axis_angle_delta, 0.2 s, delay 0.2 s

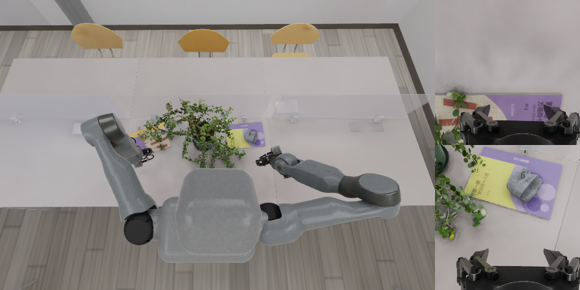R 352 -305 140, 35 14 -93, 37 -93 0, 89. L 408 430 61, 28 11 -95, -36 93 0, 89. Camera 12 -38 1338, 33 0 -94, -1 -100 0

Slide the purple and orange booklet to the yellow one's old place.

right position: 0.0 0.0 0.0; rotation: -0.76 -0.60 0.24 0.1; gripper: 8.9
left position: -0.9 -0.3 2.2; rotation: 0.36 -0.93 0.01 3.6
